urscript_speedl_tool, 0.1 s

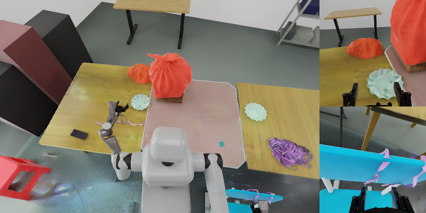R 637 1300 -18, 25 75 61, 96 -26 -7, 50. L -314 1052 662, 27 25 93, 96 4 -28, 70. Camera 1307, -2 86 51, 100 2 0

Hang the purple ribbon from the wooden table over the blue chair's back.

speedl(in_tool([0.144, 0.096, -0.206, -0.14, 0.03, -0.76]), a=5) # right
rq_move(61) # right
speedl(in_tool([0.000, 0.000, 0.000, 0.00, 0.00, 0.00]), a=5) # left
rq_move(0) # left
